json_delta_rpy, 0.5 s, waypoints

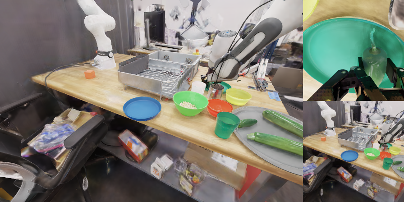R 770 -193 23, 27 -33 -91, 56 82 -13, 39. Camera 263 485 390, 75 -38 -54, -45 -89 1

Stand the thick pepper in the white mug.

{"arm": {"position": {"x": 1.3, "y": 0.1, "z": 0.3}, "rotation": {"roll": 0.2, "pitch": -0.4, "yaw": 0.0}, "grip": 0.44}}
